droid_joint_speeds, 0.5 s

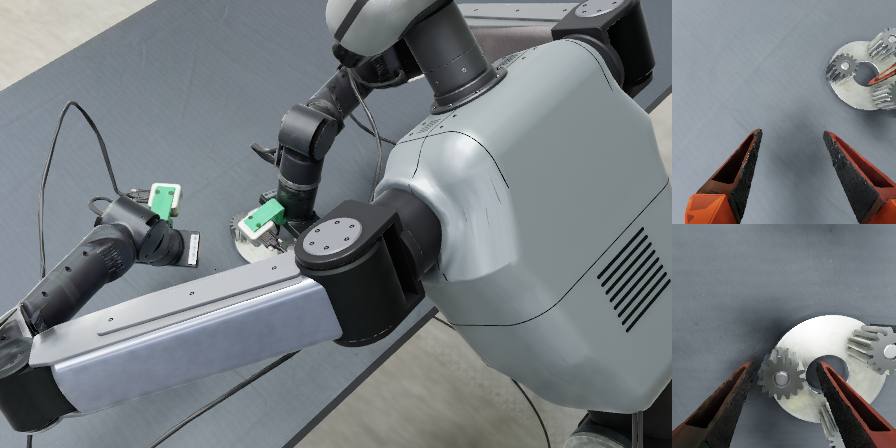R joints 13 167 -64 -34 -85 21, 311 23 31, 4 21 -98, 99 -16 1, 58. L joints -18 127 -54 38 54 -26, 402 178 79, 31 -41 -85, -81 -59 -1, 63. Camera -390 706 1218, 43 -49 -76, -75 -66 0

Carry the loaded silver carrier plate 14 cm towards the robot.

[0.15, -0.03, 0.10, 0.15, 0.04, -0.04, 0.38, 0.00, 0.00, 0.00, 0.00, 0.00, 0.00, 0.32]
